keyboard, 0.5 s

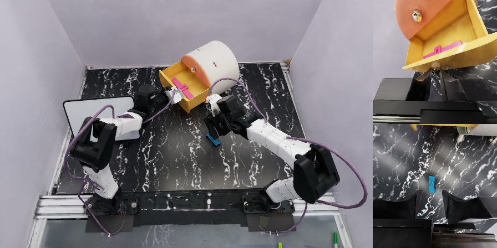R 118 842 476, -36 79 50, 80 -1 60, 56. L -75 815 644, 63 28 72, 47 61 -64, 23. Camera 955, -1 86 51, 100 1 0

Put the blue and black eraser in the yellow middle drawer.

R> d16 f32 s22 k1 l1 L> x23
